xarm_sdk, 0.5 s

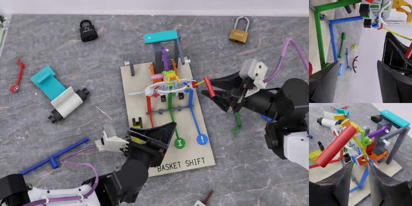R 363 -121 198, 43 90 1, 90 -43 8, 26. L 264 -18 141, 92 -34 -21, 15 -17 97, 60. Camera 5 6 868, 42 1 -91, 0 -100 -1
right.set_servo_cartesian([362.9, -121.1, 198.2, 85.3, -85.5, 159.1])
right.set_gripper_position(253)
left.set_servo_cartesian([263.8, -18.1, 141.4, 101.9, -6.0, 68.3])
left.set_gripper_position(577)

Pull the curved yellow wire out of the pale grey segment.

right.set_servo_cartesian([376.8, -114.5, 202.1, 86.6, -84.4, 156.0])
right.set_gripper_position(254)
left.set_servo_cartesian([263.9, -18.1, 141.5, 101.9, -5.9, 68.3])
